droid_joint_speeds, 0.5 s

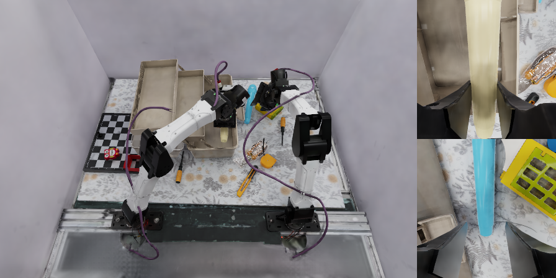R joints 5 120 96 -29 -12 29, 511 -204 89, 57 25 -78, -19 -89 -42, 51. L joints -50 126 128 -69 -21 -43, 346 -42 169, 52 -5 -85, -4 -100 3, 32. Camera -190 -3 947, 52 3 -86, 1 -100 -2

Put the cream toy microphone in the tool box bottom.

[0.00, 0.00, 0.00, 0.00, 0.00, 0.00, 0.44, 0.01, 0.04, 0.04, -0.01, -0.01, -0.02, 1.00]
